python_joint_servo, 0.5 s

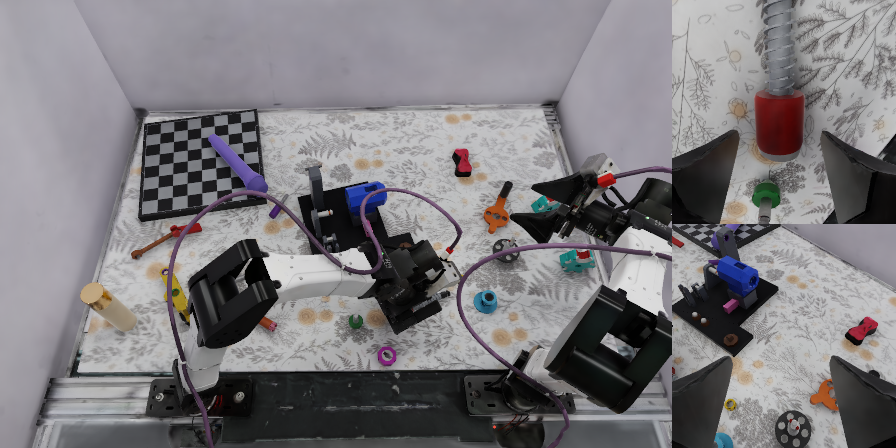R joints -36 75 52 -33 -85 -55, 300 -319 234, 63 77 -9, 77 -63 -1, 79. L joints -67 113 79 -33 0 0, 167 -85 43, 16 -36 -92, -92 -39 -1, 70. Camera -181 24 963, 51 2 -86, 0 -100 -2
right.servo_j([-0.636, 1.311, 0.912, -0.574, -1.476, -0.956])
right.gripper.move(0.079)
left.servo_j([-1.171, 1.978, 1.380, -0.576, -0.002, 0.007])
left.gripper.move(0.070)

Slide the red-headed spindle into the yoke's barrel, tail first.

right.servo_j([-0.636, 1.311, 0.912, -0.574, -1.472, -0.956])
right.gripper.move(0.080)
left.servo_j([-1.162, 2.020, 1.371, -0.535, 0.006, 0.007])
left.gripper.move(0.069)
